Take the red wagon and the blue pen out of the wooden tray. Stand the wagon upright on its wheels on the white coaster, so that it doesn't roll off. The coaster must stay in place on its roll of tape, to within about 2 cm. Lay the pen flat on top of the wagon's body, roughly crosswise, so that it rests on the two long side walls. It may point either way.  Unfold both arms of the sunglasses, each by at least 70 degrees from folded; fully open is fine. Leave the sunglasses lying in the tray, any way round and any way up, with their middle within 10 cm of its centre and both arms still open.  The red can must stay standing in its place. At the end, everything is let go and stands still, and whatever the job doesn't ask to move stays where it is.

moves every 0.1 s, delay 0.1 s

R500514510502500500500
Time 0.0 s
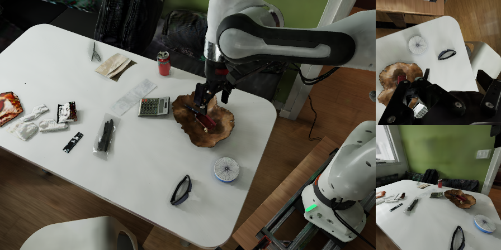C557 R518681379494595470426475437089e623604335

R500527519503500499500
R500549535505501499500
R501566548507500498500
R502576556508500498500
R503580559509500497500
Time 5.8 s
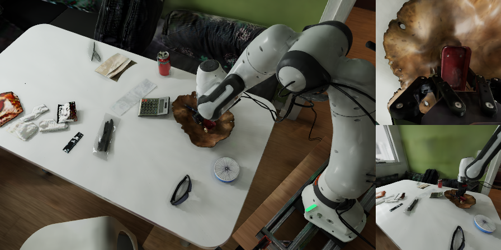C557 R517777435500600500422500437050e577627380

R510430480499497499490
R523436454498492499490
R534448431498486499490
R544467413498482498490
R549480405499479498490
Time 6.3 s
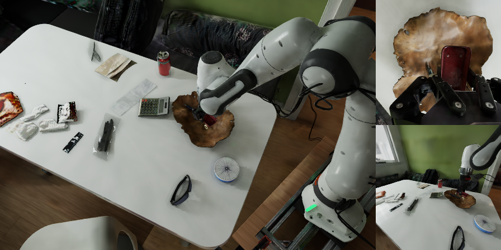C557 R518760426499600500427499432050e585617370

R549488407500479499490
R548491411501478500490
R545495417501479501490
R543497421501479502490
R535507439501483502490
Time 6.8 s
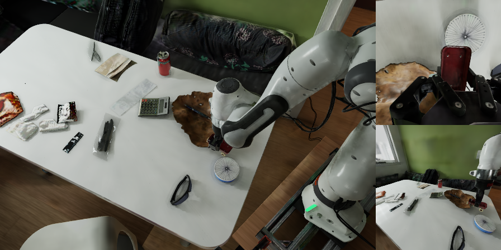C557 R531759391502600498445499416050e597608354

R528517455501487502490
R519524477501491501490
R511529491501494501490
R504526499501496500490
R501523502
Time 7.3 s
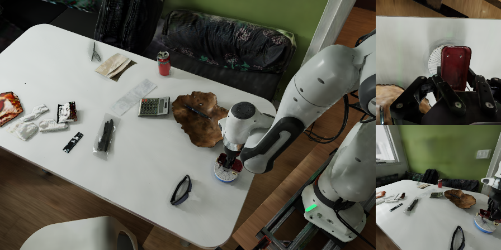C557 R539766376500600499456499410050e599607350

R500515504
R498508506
R497503507
R496500507
R497499506
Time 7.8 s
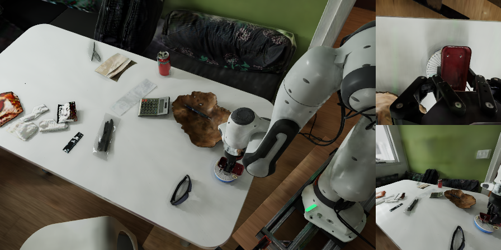C557 R540771375501600499457499410050e593609354

R497499506
R498500505
R499500503
hold
hold
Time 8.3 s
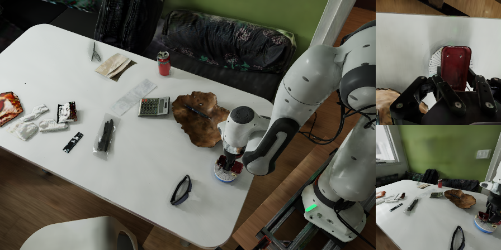C557 R540771377500600500457500410050e593609355

hold
hold
hold
hold
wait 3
R501500500500500500516
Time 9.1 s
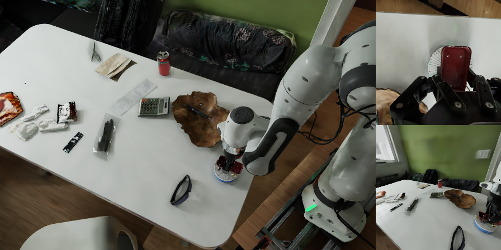C557 R539771377500600500458500409050e593609355

R501499500500500500516
R501499500500500500516
R501499500500500500510
hold
hold
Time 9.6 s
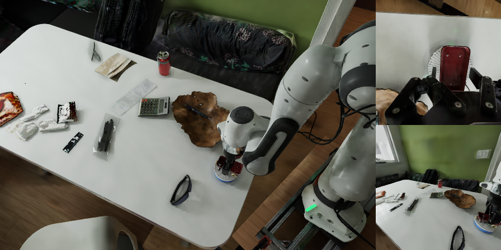C557 R539771377500600499457500410067e593609354

hold
R501486500
R501472500
R495455513500500501500
R489442527
R479452550502500504490
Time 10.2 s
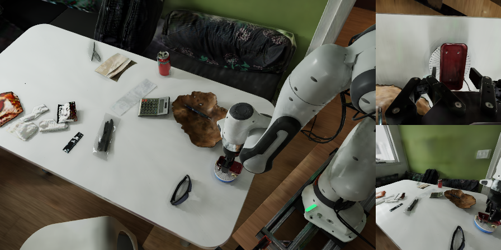C557 R538765378501600499456499410067e597607352

R473468567502500505490
R470487578501501505486
R467501582500501503494
R463511584500501502489
R460516584500500502494
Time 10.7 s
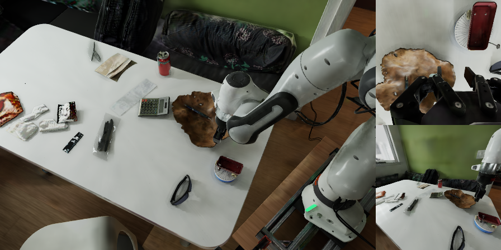C557 R529752403493600504453500412049e601607353

R458521585500500502487
R458523585500500503493
R458524585500500503487
R458525584500500503494
R463529574500500502491
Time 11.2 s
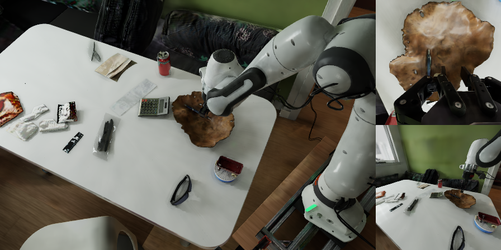C557 R516755433488599507451500413033e589615369

R466533564500500502500
R476536542
R484538524
R491530511
R494520506
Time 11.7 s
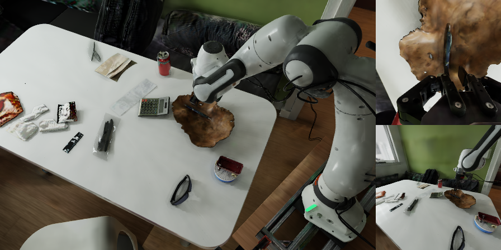C557 R507764451486599508449500414026e580626382

R495512504
R496507504
R497507503
R497507502
R498507502
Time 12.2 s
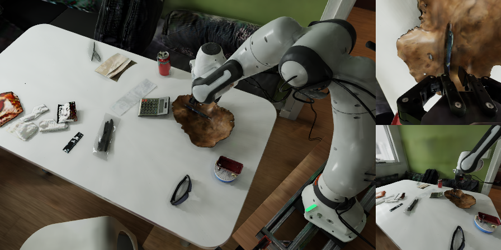C557 R507766452486599507450499414026e579628384

R498506502
R498504502
R499502502
hold
hold
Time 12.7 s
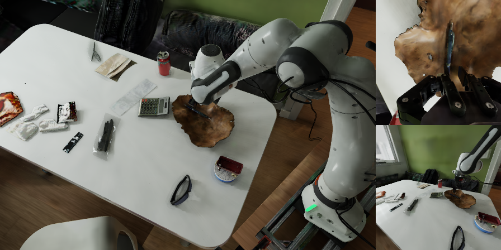C557 R506768452486599507451499413026e577629384

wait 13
R505511497
R509523495
R510533495
R509541496499501500500
R506537498
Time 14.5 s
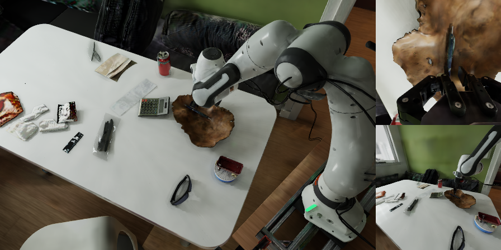C557 R508772451486599507450499413026e577631385

R503530500
R500518502
R498510503
R497505504500499501495
R497504504500499501495
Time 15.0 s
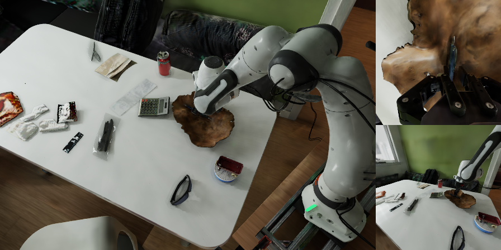C557 R510781450487599507450499414025e574635388

R497504504500499501495
R497504503
R497504503
R497504501
R498503501500500500480
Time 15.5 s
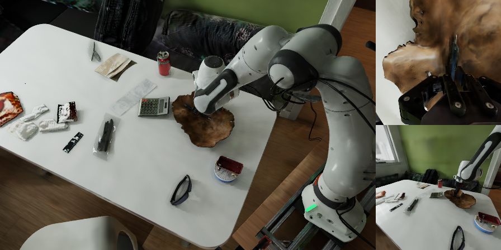C557 R509781451486599507450499413020e574635388

R499501500500500500480
R499500499500500500484
R500499499500500500490
R500499499500500500490
R501499499500500500490
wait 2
R501485500
R501471500
R503449495
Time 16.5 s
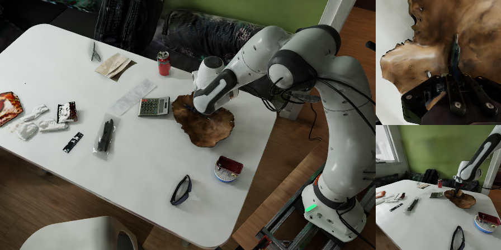C557 R508781451486599507450499413010e575635388

R507431488499501499490
R519433465496515496490
R530442443493529494490
R540458423491539492490
R546469411491544491490
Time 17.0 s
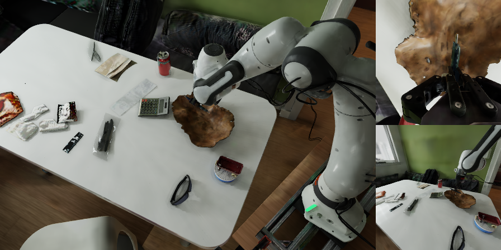C557 R509763447487599507438497422010e580624379

R550476407491546491490
R552478409491547491490
R553480411493548493490
R553480412495548494490
R554482412498549496490
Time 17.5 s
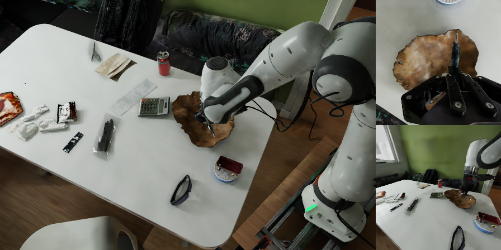C557 R520758416497600500405497468010e589613362

R553484411499549497490
R551486414500548498490
R547488418501547499490
R539502437502537500490
R531515454502526501490
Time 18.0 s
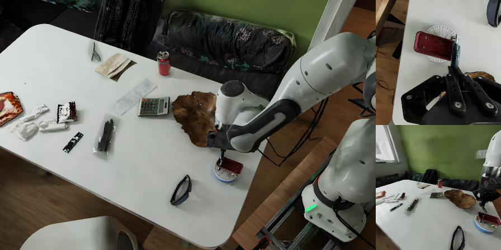C557 R533756386500600498403501525010e603606350

R522525475502516501490
R514530487501509500490
R508527494501506500490
R504523497500504499490
R503515499
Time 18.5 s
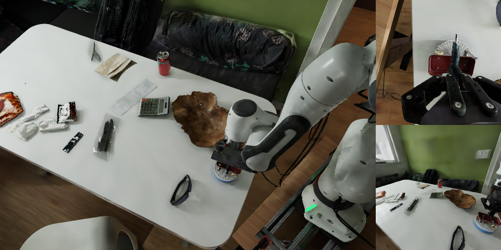C557 R539763377499600499409499541010e602606348

R502508499
R500503500
hold
hold
hold
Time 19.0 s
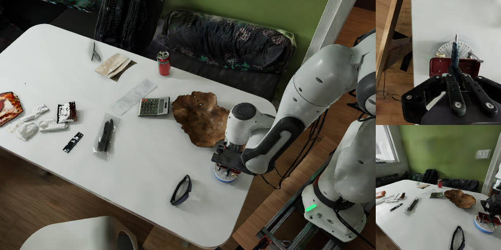C557 R540766377499600499409500541010e599607350

hold
hold
hold
hold
hold
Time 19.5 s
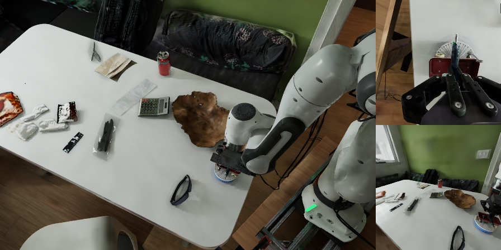C557 R540766377499600499410500543010e599607350

hold
R501499501500499500516
R501499501500499500516
R501499501500500500516
R501499500500500500507
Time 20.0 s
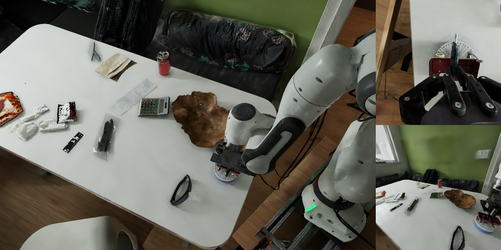C557 R540766377499600499410500543023e599607350

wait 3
R500487500
R500475500
R492456497
R483441494
R461453485500500501491
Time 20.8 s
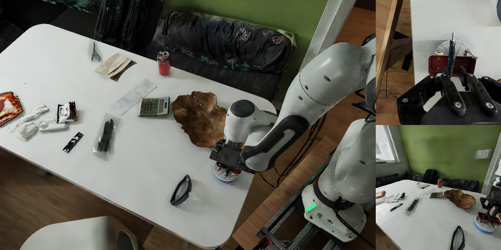C557 R539761378500600499410501543026e602606348

R443472476500501501491
R430496469500502500486
R424514467498503499493
R422528469498503497489
R422535473498503497494
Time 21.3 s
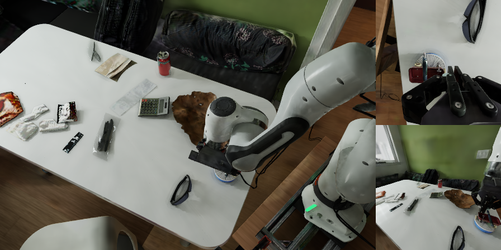C557 R518751371497600502410496543009e602606346

R430539477498503497491
R439539479498502497500
R458537485498502498500
R474534489498502498500
R486525493
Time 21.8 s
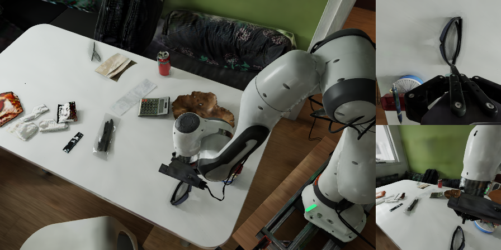C557 R497762365499600501410499544000e581614352

R492515495
R493508495
R494504495
R495503495
R496504494
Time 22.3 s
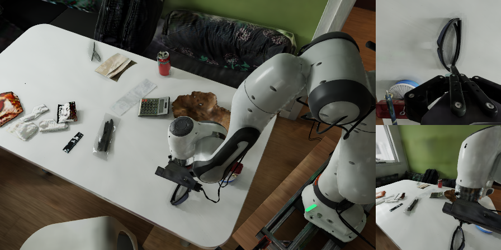C557 R495766365501600500411501545000e576617354

R497504495
R497504496
R498502498
hold
hold
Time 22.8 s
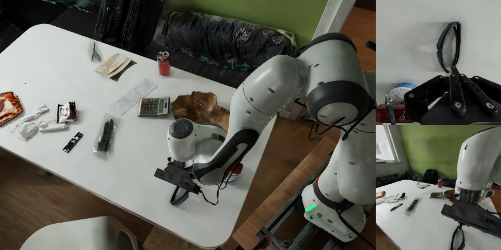C557 R495767363500600500411500545000e575618354

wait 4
R497509493
R492517485500501500500
R490529481
R489538480500502500500
R492542487
R494543495
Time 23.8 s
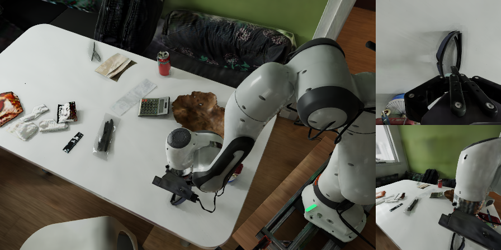C557 R492773358499600500411499546000e570621354

R496535500
R496528502
R496516502
R496508501
R497502500
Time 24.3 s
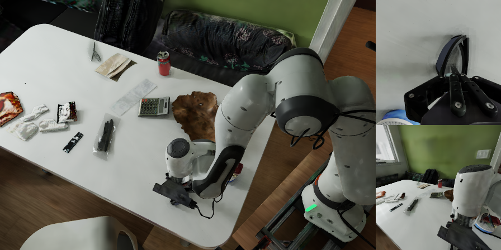C557 R492785357500600500412500547000e562628354

hold
R498500500
R498500501
R498501501500500500518
R497501502500500500518
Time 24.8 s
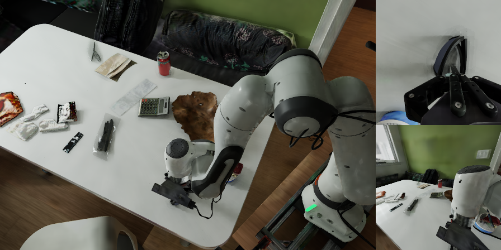C557 R491785357499600500412499547002e561629354

R497503502500500500532
R497504502500500499523
R497505502500500499532
R497505502500500499523
R498505502500500499526
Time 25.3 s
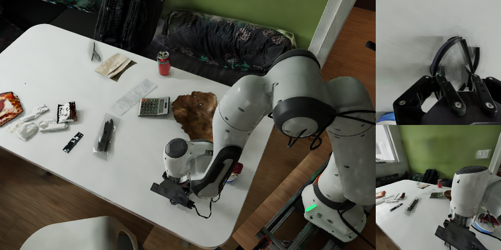C557 R489785358499600500412499548043e561629355

R498505502500500499517
R498506502500500499517
R498506502500499499509
R497506502500499499516
R497506501500499499508
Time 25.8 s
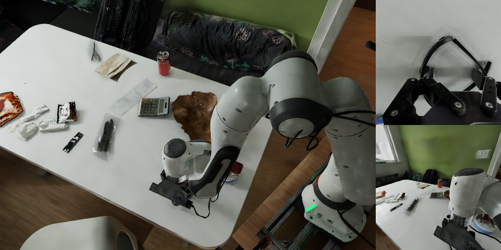C557 R488787358499600500412499548074e559631355

R498505501500500499513
R499504501500500499507
R500497501500499499505
R501491500
R500480500500497499500
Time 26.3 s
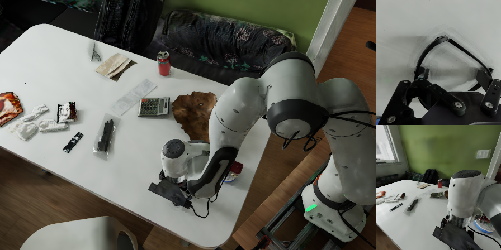C557 R487788359499600500412499548089e559632355

R501469500500494499500
R500465501500479499500
R501463502500464498500
R501470505500449497482
R500477508500439497482
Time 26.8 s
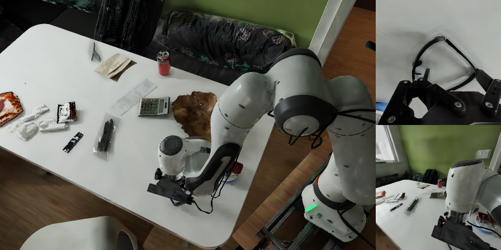C557 R484780359497600501404497528087e562629356

R499484509500433497464
R497489509500430497473
R496492507500430497460
R494495506500430497469
R494498504499440497460
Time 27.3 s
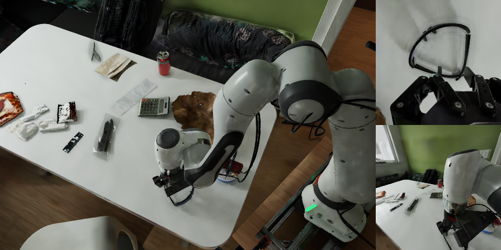C557 R482775361498600501414498448043e565627361

R495500504499449497462
R497501503499467497472
R500501501499480497481
R501500500499489498491
R502499499499494498500
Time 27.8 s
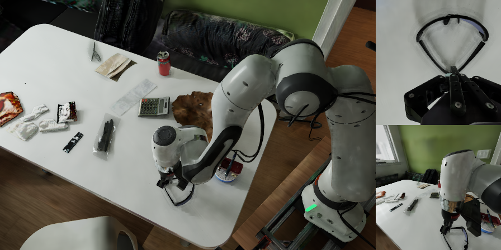C557 R480775362498600500449499414000e565629366

R502498500499496498500
R502498500499497498500
R502498501500497498500
hold
hold
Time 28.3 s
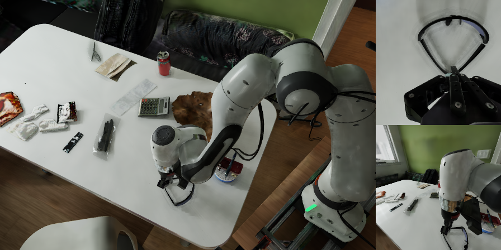C557 R480775362500600500452500412000e565629367

hold
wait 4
R496508501
R492516502
R491524502
R491529503
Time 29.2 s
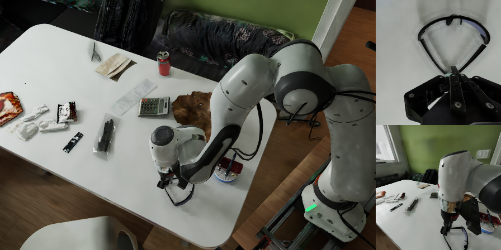C557 R480777362501600499453500411000e564630367

R493527502
R493522500
R493514499500502502500
R493507499500502503500
R493503500501502503500
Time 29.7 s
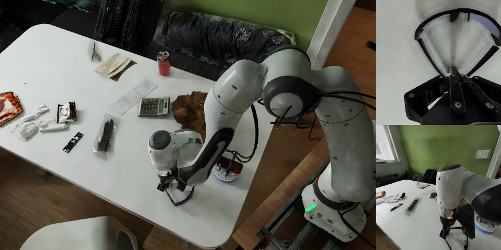C557 R480785363503600499454500411000e560636369

R494501500501502503500
R494501500501502503500
R494501501501502503500
R494501501501502502517
R496501501501501502517
